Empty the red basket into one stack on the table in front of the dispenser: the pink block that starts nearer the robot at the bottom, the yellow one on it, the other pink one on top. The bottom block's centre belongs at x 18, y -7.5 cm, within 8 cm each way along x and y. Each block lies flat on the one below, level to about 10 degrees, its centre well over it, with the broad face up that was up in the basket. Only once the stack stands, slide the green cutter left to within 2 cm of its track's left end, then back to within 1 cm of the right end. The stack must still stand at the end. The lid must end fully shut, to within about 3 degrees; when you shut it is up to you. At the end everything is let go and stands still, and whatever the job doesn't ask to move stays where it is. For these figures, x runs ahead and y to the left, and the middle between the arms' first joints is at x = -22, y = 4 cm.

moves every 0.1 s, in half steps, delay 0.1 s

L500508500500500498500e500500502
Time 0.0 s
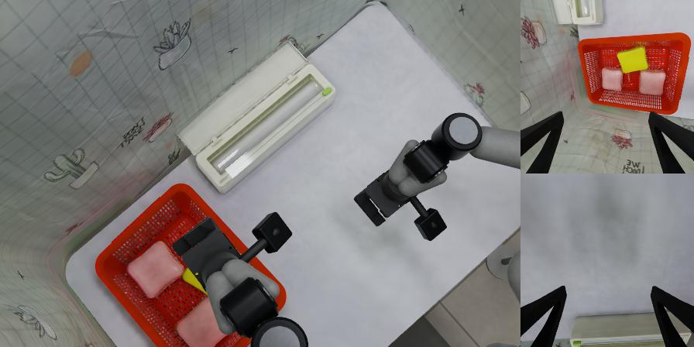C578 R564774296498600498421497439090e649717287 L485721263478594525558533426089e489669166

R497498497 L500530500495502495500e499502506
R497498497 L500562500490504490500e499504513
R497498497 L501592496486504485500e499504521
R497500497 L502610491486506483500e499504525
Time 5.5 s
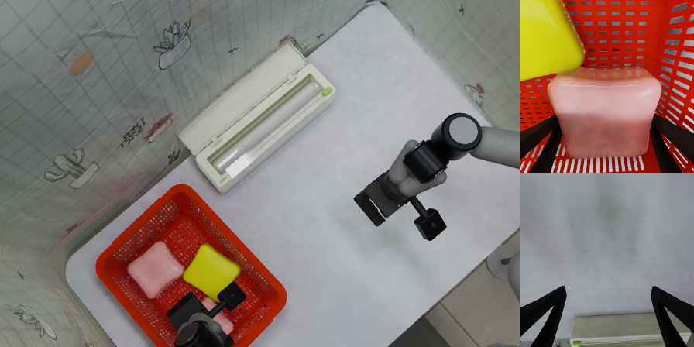C578 R563774296498600498421497439090e649717287 L474808235503600497567496426086e487685189

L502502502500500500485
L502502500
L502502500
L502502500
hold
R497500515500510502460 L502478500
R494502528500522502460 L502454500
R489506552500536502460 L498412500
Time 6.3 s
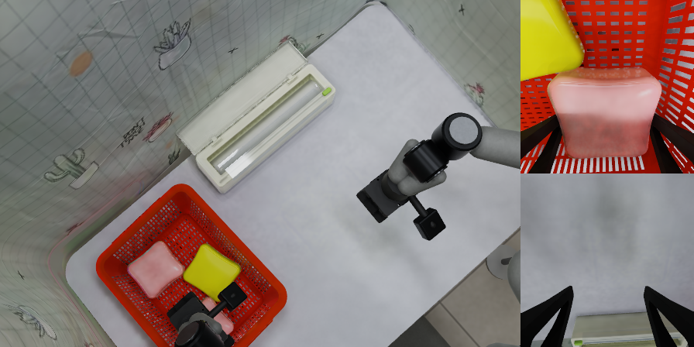C578 R563774297498600498419497442064e649717287 L475807235503600498566496425086e487684188

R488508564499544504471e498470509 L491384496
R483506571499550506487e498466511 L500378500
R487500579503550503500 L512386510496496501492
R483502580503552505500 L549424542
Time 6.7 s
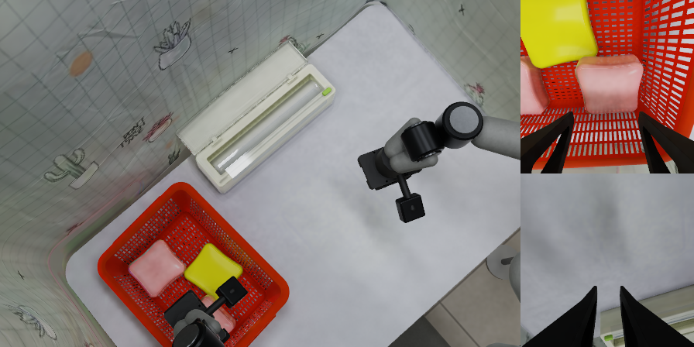C578 R560776312495600500403495475024e648715288 L475783238501600500566499425069e491670183

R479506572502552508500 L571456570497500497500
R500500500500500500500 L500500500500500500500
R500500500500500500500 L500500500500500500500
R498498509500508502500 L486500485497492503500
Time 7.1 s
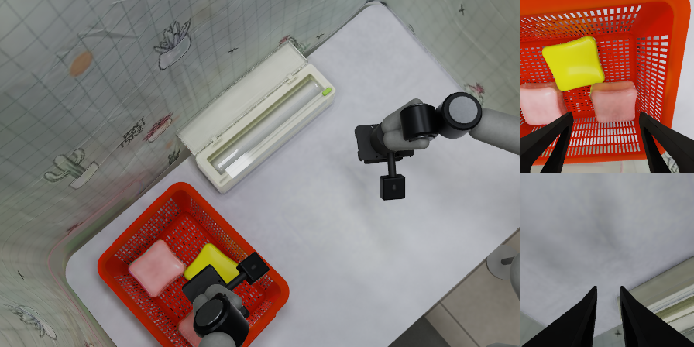C578 R558776318493600502401493489024e647717288 L481779245501600500565499424069e493667186

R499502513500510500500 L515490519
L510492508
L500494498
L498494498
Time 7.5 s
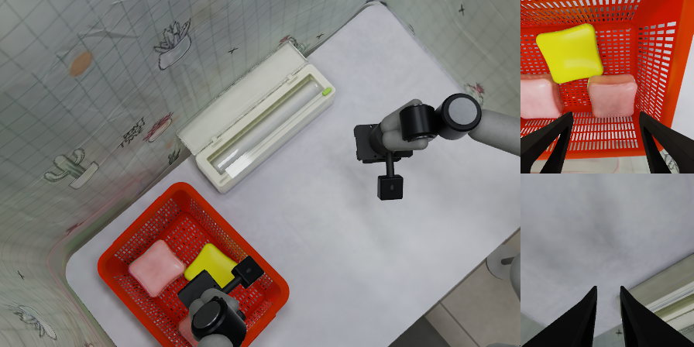C578 R558776319492600502401492493024e647717288 L481779245501600499566499425069e493667185

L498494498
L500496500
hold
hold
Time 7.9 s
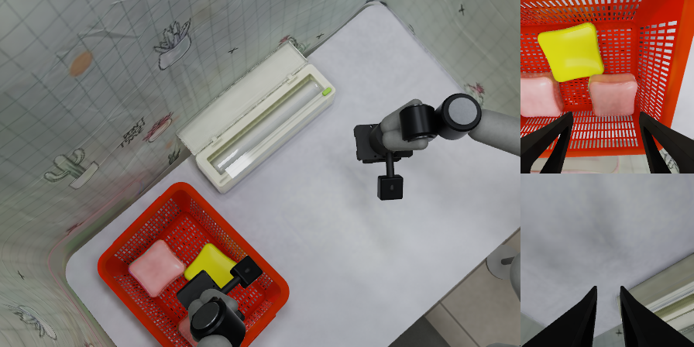C578 R558776319492600502401492493024e647717288 L481779245500600500567499426069e493667185

hold
L490504484503498493521
L476510468507496486521
L464516451511494483511
L457524436510494479500
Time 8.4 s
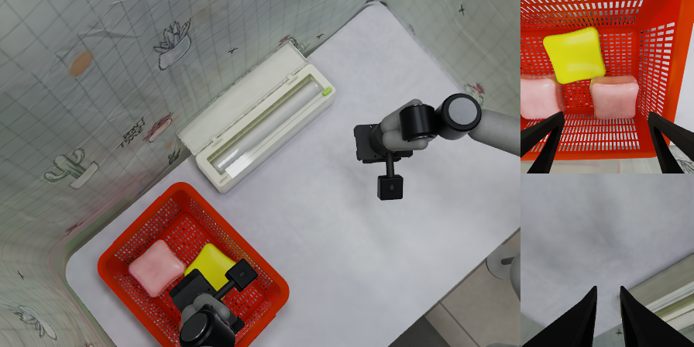C578 R558776319492600502401492493024e647717288 L479778244506600507567501426088e492667181

L473540443506494482500
L482550457502496489500
L502554483499500494500
L509554496
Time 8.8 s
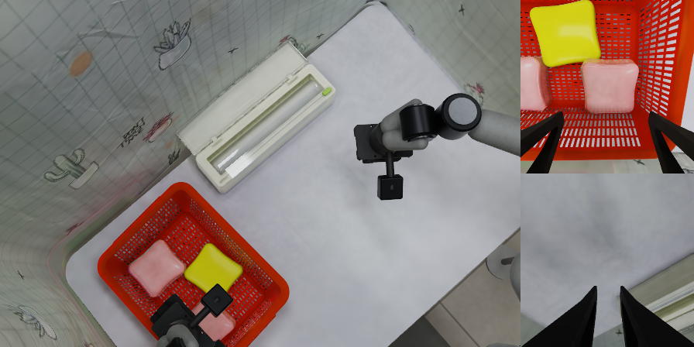C578 R558776319492600502401492493024e647717288 L473785235516598512570497429088e491671174

L506544507
L503536505
L497520503
L496508501
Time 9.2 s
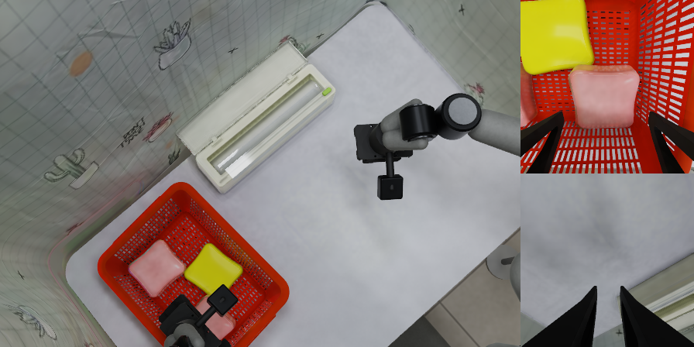C578 R558776319492600502401492493024e647717288 L476793236517598512570496429088e489676177

L495502503
L495502503
L494502501
L494502501
L496502501
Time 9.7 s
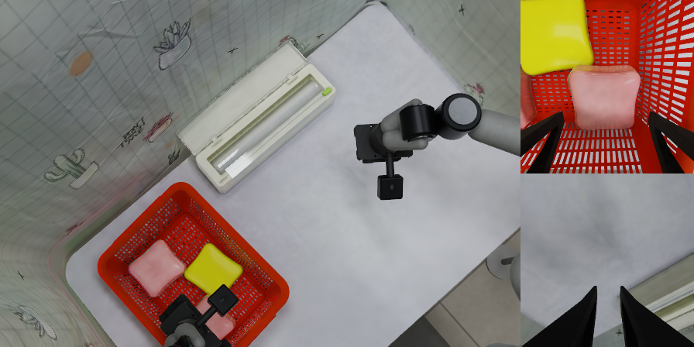C578 R558776319492600502401492493024e647717288 L475793236517598512570496429088e489676178

hold
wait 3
L500504500497500503500
L500506502493500506500
L502508502492502508500
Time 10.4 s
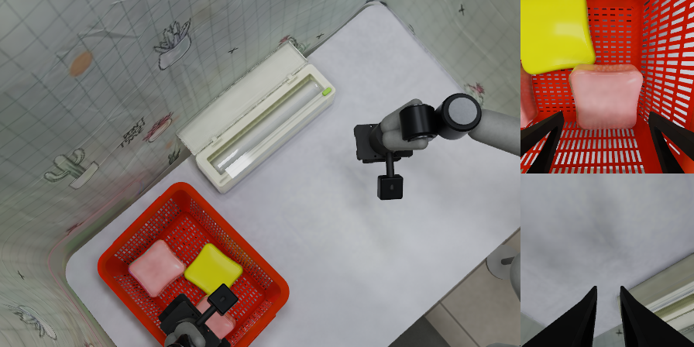C578 R558776319492600502401492493024e647717288 L475794236515598510570497429088e489676179

L504508501492502508500
L503508497491500506500
L507510496491500506500
L507506496495500503500
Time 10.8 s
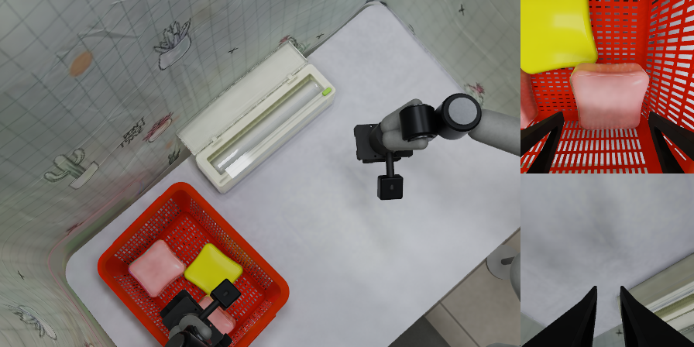C578 R558776319492600502401492493024e647717288 L474796237510599505570497429088e488677182

L507502496
L505502493
L503500493
L502502491
L503502493
L503500495
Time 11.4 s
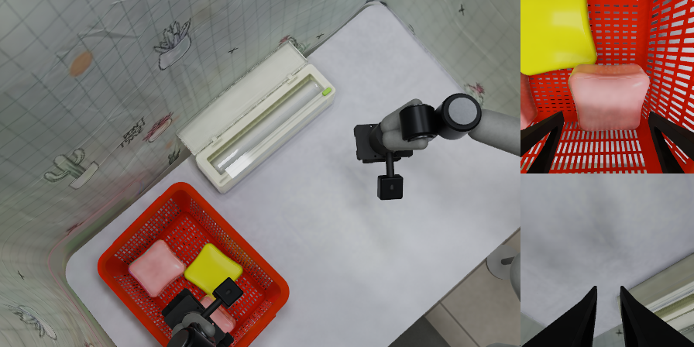C578 R558776319492600502401492493024e647717288 L475796237508600504570497428088e488677183

L501500496
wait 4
L499508496
L498518492
L499526494
L499534496
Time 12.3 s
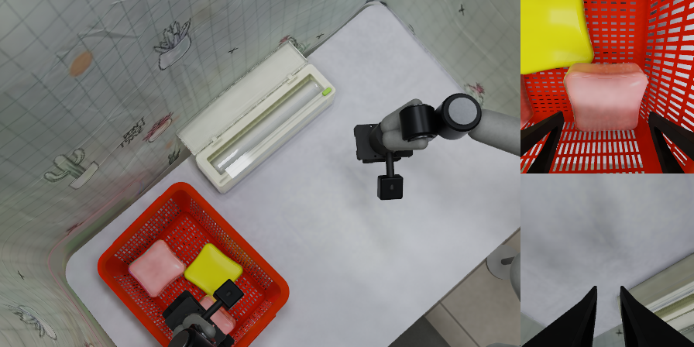C578 R558776319492600502401492493024e647717288 L475797236509600503570496429088e488678183

L503534503
L504532507
L502528508
L506530507
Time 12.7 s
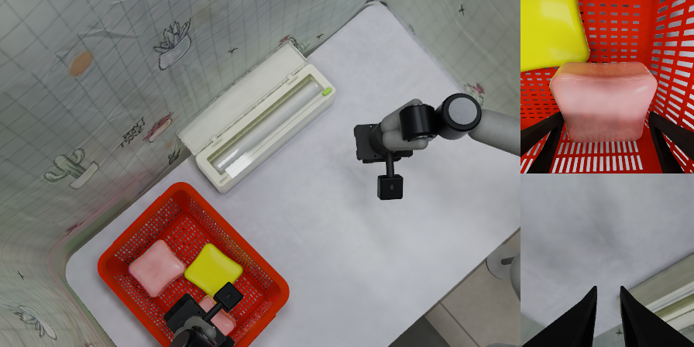C578 R558776319492600502401492493024e647717288 L475804235509600502571495429089e487682185

L500516510
L500506510
L498500509502502502481
L498500509502502502481
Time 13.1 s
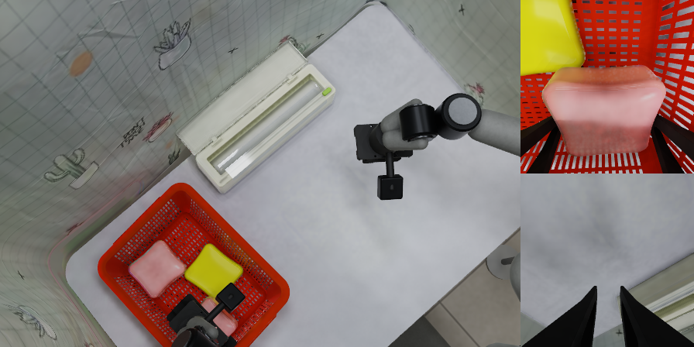C578 R558776319492600502401492493024e647717288 L476807234509600502571495429088e487685186

L498500509502502502484
L498500509502500502484
L500500508502500502484
L501500504
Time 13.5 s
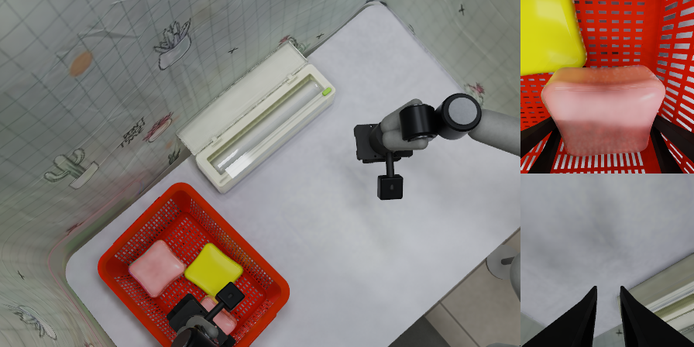C578 R558776319492600502401492493024e647717288 L475806235508600503570496429086e487685186

hold
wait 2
R497502515500510502500 L500476502
R494502528500520502500 L500452502
R491504549501534504500 L502418500
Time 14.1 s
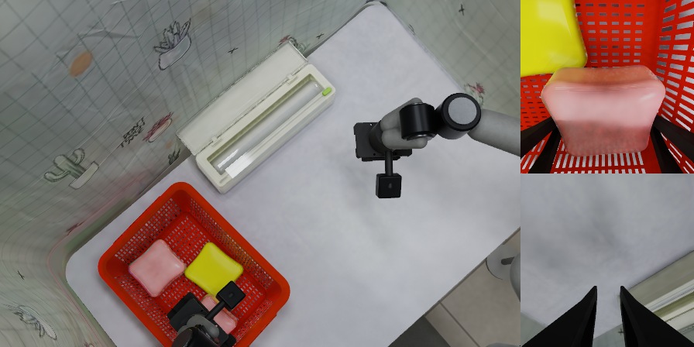C578 R557777321492600503400492500024e646717289 L477803237508600505569498428086e488681185

R485504561501542506500e481500508 L496396491
R483502571501546506500e476500512 L507392496494498499490
R479496570501546506500 L517396511494498499490
R477498569502548508500 L549430544490500502490
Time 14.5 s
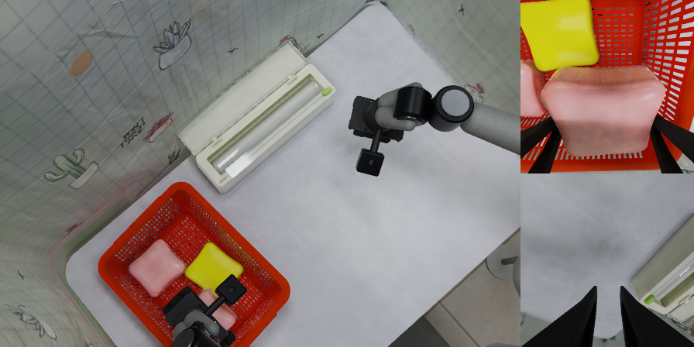C578 R556778333491599506405489529024e642719289 L477785239506600505569499428086e491671182

R478502564502546508500 L573458570489502505490
R481508562499546504500e458510514 L601482600489508505490
R481506560499544504500e454500516 L608496605487508505490
R480496556501536506500 L603500610490508508490
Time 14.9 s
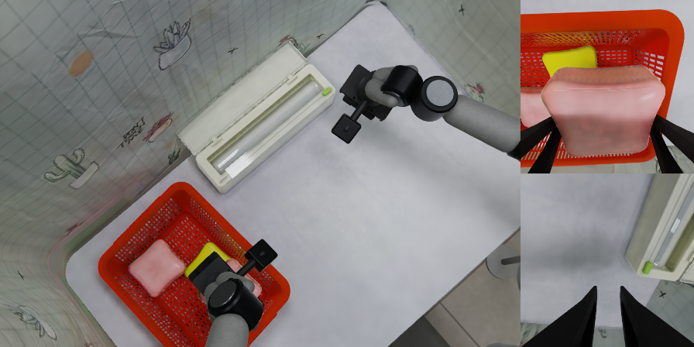C578 R553780347490599510421486560024e635724291 L491777255501600498568498427086e494668193

R478490550504530507500 L599506605488508509490
R483494533501522506500 L596512597490506508490
R488498521501514504500 L598518591491506504490
R494498512500506502500e492482508 L592534570490504502490
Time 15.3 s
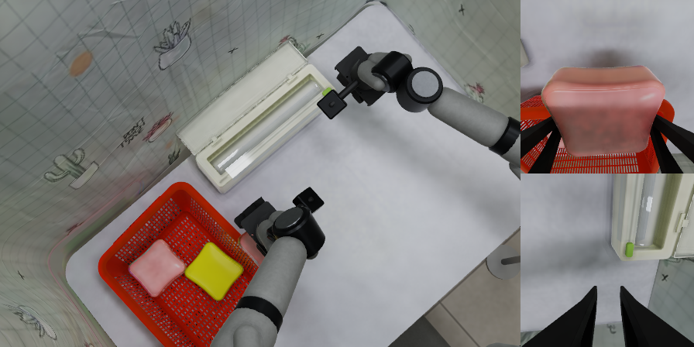C578 R551780355489599512435484574024e629725293 L509778278493600493564499424086e500676217

R497496505e498474511 L583544559492502500490
R498492502 L579556550493500497490
R504494507 L576562546493498497490
L570562538493500497490
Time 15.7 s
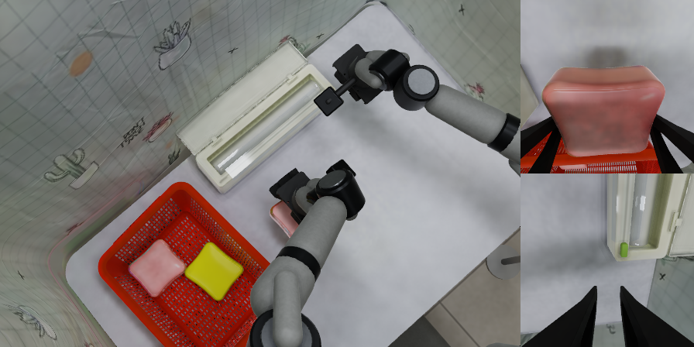C578 R550779356489599513436483575024e627723294 L526789293490599491564500423086e513689234

L569558532493500495490
L547554518493500495490
Re499482506 L530554504495500497490
Re499480506 L515552493495500497490
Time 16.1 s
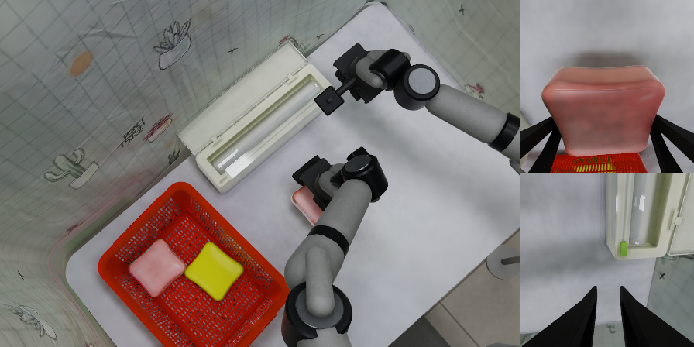C578 R550780356489599512436483575024e628722294 L536799300492599491564498423086e523699241

R501494504 L504552491
R499492506 L498540492
R498496502 L503528493
L501520494
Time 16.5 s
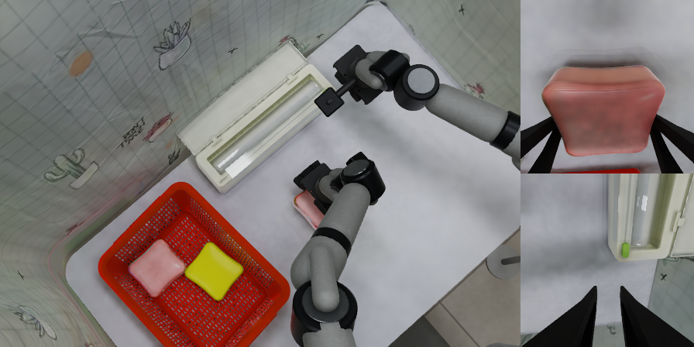C578 R550780356489599513436483575024e628721294 L536807300492599490564498423086e525705242

L498520492
L498514490
L498508492
L498504492496500499514
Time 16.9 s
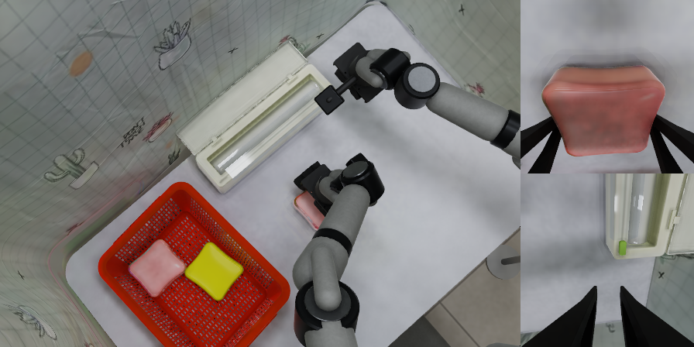C578 R550779357489598513436482575024e628720294 L536809300492599490564498423086e526707242

L498504492
L496504491
L498504490
L498502492
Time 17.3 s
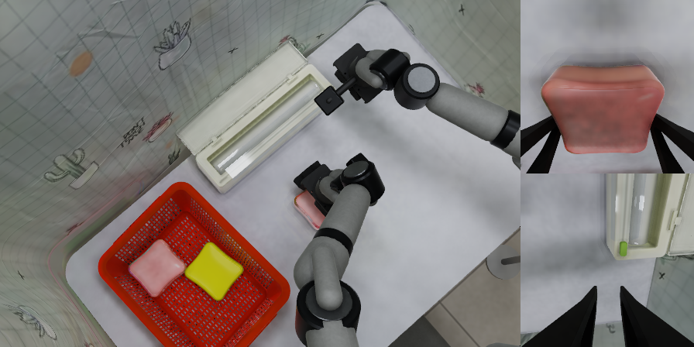C578 R550779357489598513436483575024e628720294 L536809300492599490564497423089e527707242

L497502495
hold
hold
hold
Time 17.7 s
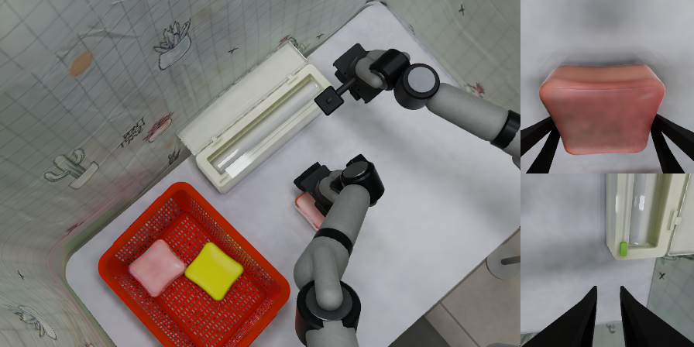C578 R550779357489598513436483575024e628720294 L536810299492599489564496423089e526706242

hold
L498476500
L498454500
L488424492
L480408484
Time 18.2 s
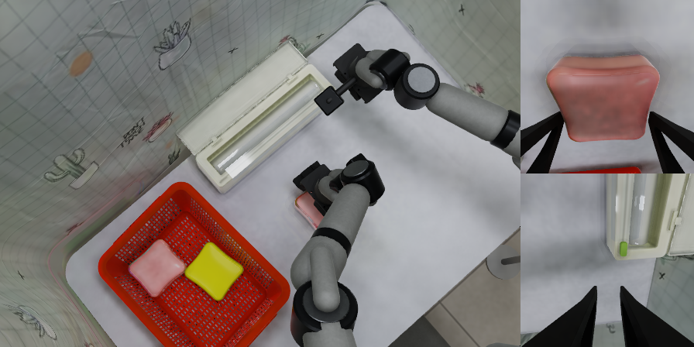C578 R550779357489598513436483575024e628720294 L536804298493599488563495422089e523702241

L441402464502502502500
L410402446505508503500
L393428442506526501500
L389454445510546498500
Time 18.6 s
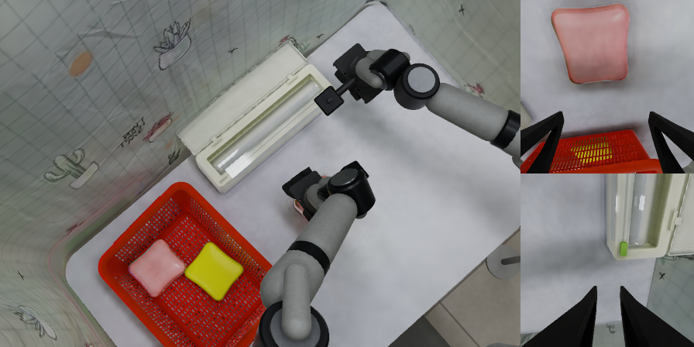C578 R550779357489598513436483575024e628720294 L526787290494599490556495418089e511686232

L403478444507554496500
L413488450507554496500
L423490458509554496500
L428494455509556494500
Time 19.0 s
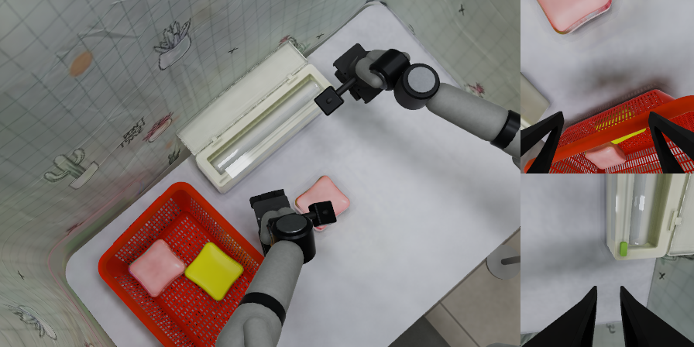C578 R550779357489598513436483575024e628720294 L506783278495600499514500401089e501673215

L424494454509556494500
L421494458511554493500
L419492467513552495500
L425494468513552493500
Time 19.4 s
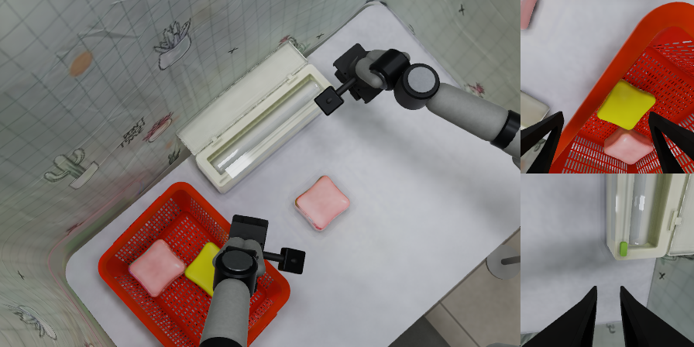C578 R550779357489598513436483575024e628720294 L494783269500600503477503403089e497670205

L442500472513546493500
L449504475511538493500
L469516480508532492500
L475524491508526492500
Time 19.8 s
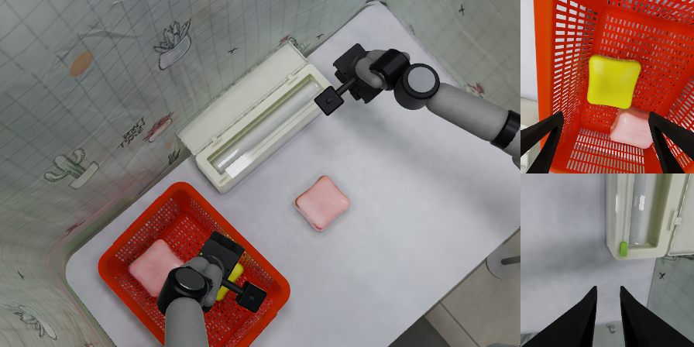C578 R550779357489598513436483575024e628720294 L480783262504600508447509415089e494672202

L494538501506516492500
L509548512507508494500
L519550522507504494500
L520552524507502494500
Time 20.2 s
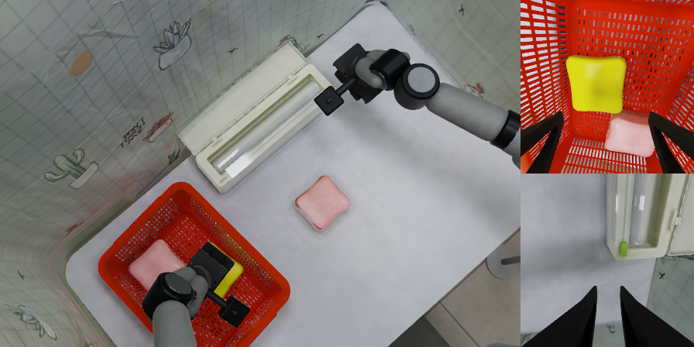C578 R550779357489598513436483575024e628720294 L476791258507600507439510421089e493678204

L512542524507500496500
L513532522507500496500
L511514522507500496500
L509502521507498496500
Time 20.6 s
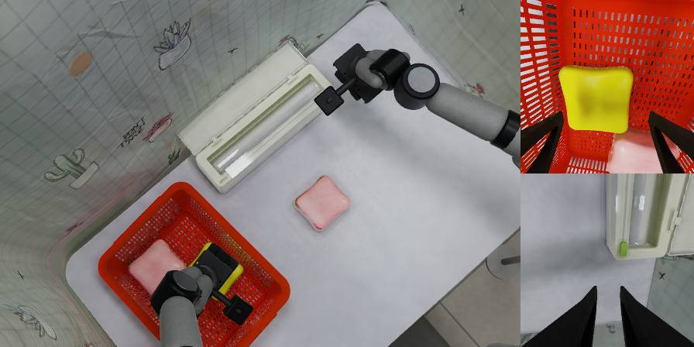C578 R550779357489598513436483575024e628720294 L478800259508599507439510422089e492684207

L506496519508498498500
L506494519508498498500
L508494517505500497500
L509496514505500497500
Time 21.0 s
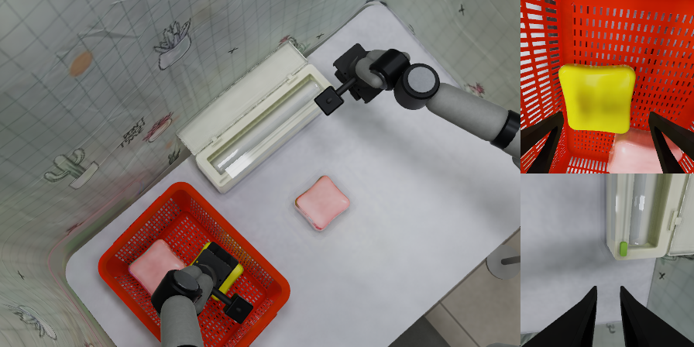C578 R550779357489598513436483575024e628720294 L477800260507599508439511422089e492685207

L507496515505500497500
L504498509
L503498505
hold
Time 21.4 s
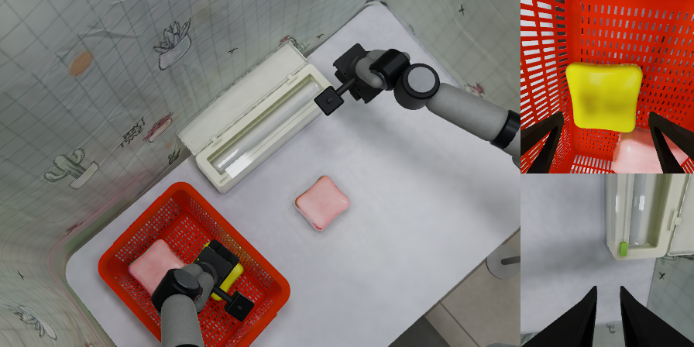C578 R550779357489598513436483575024e628720294 L478799261508599510439513422089e492685207

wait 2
L501510504
L502518508
L504526507
L503528503
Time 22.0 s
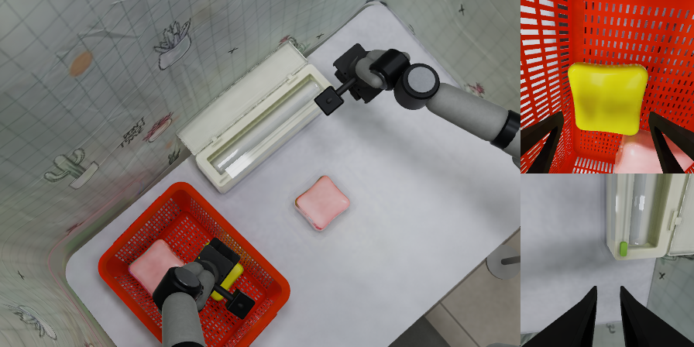C578 R550779357489598513436483575024e628720294 L479801262509599510439514422089e493687208

L500530502
L503530503
L503528505
L503526503
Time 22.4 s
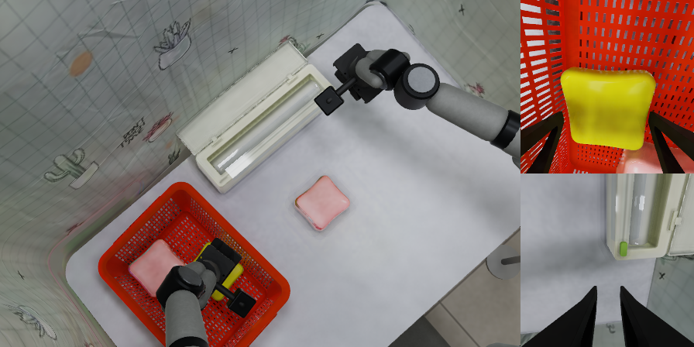C578 R550779357489598513436483575024e628720294 L479807263509599510439513422089e493691210

L500516502
L502506502
L498500502500500502481
L498500502500500502481
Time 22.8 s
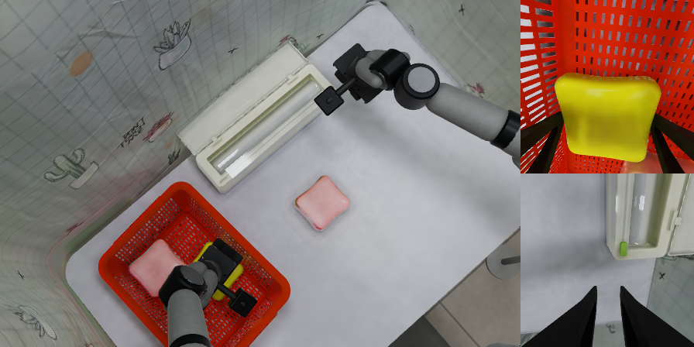C578 R550779357489598513436483575024e628720294 L479809263509599510439513422087e493693211

L498500500500500500485
L498502500500500500486
L500500502500500500486
L500500500500500500486
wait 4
L500476500
L500452500
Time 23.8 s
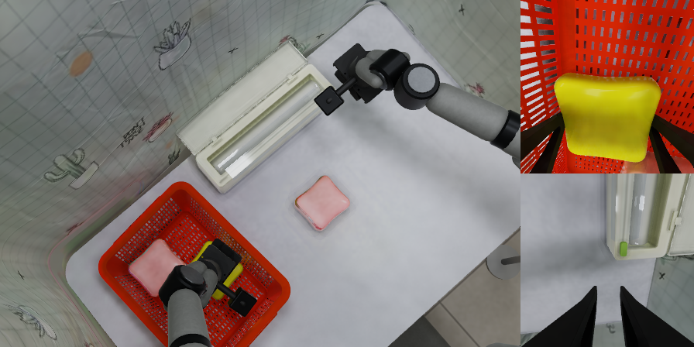C578 R550779357489598513436483575024e628720294 L480809263509599510439514422084e493692210

L496410499
L488386492
L497382495495502505490
L509388502495502505490
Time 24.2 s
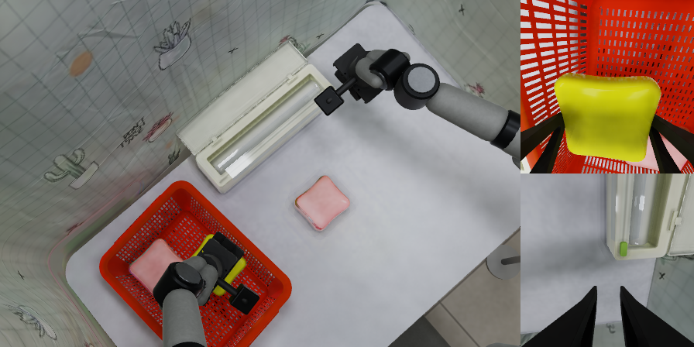C578 R550779357489598513436483575024e628720294 L481788266510599512439516422084e494679207

L556426520497510503490
L591458539497516503490
L619488553497520503490
L631498563497522503490
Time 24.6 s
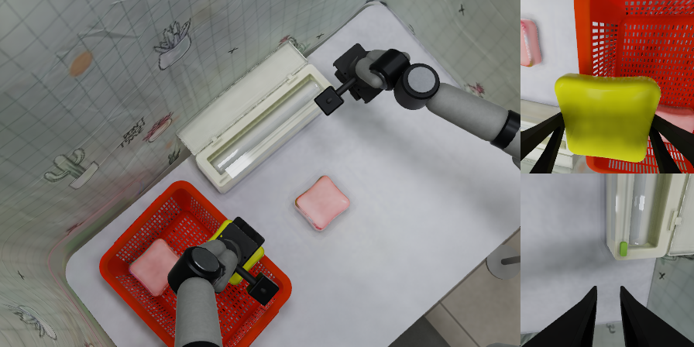C578 R550779357489598513436483575024e628720294 L494778271510599511433515428084e498670207

L619506563497518503490
L604514561497514503490
L590528555497508503490
L584540553
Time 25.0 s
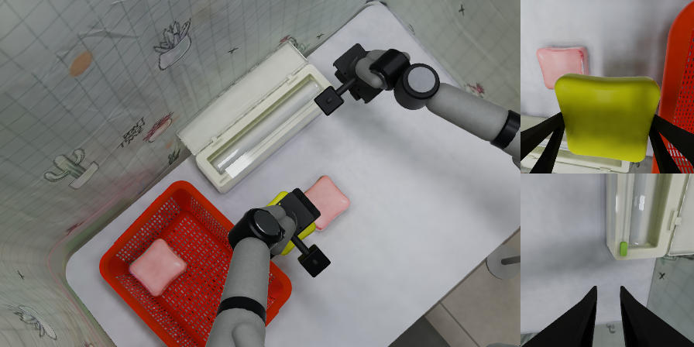C578 R550779357489598513436483575024e628720294 L518779285511599510424515437084e503672218

L575544553
L573544553
L558546538
L543548525
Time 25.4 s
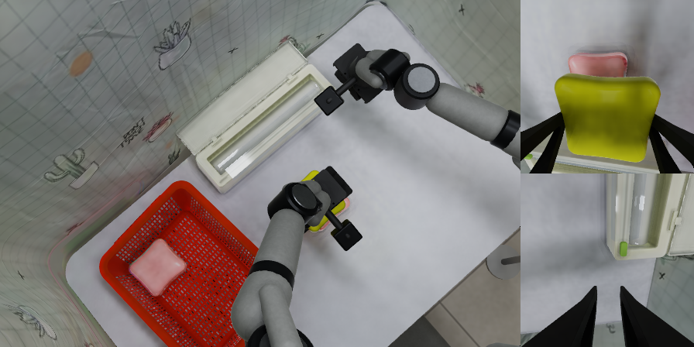C578 R550779357489598513436483575024e628720294 L533786297512599509424515437084e508681228

L516552509
L500556502
L495548495
L494538493
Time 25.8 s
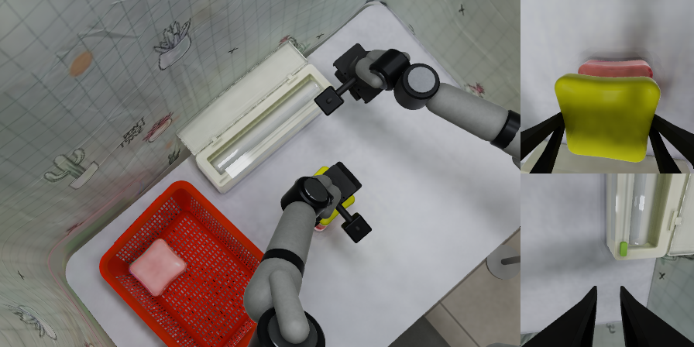C578 R550779357489598513436483575024e628720294 L538795300512599509424515437084e511689233

L496530493
L495526495
L495518497
L495508497
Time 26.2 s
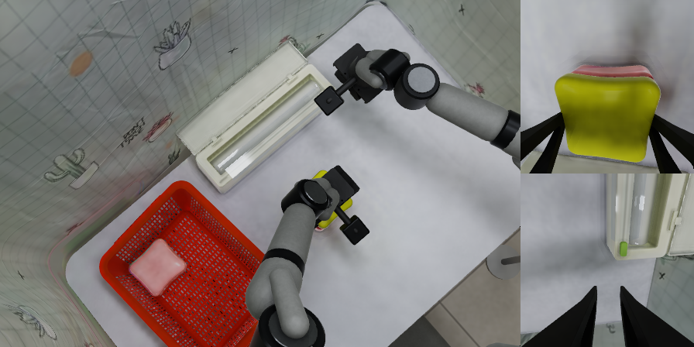C578 R550779357489598513436483575024e628720294 L538800300511599508424513436084e512693234

L495504497500502500514
L497504497500502500507
L495504497500500500505
L499504494
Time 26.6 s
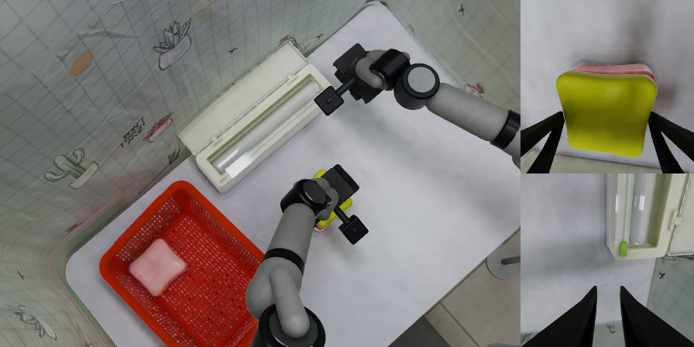C578 R550779357489598513436483575024e628720294 L537801300511599508424514437089e512694234

L499504494
hold
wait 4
L500478500
L498456500
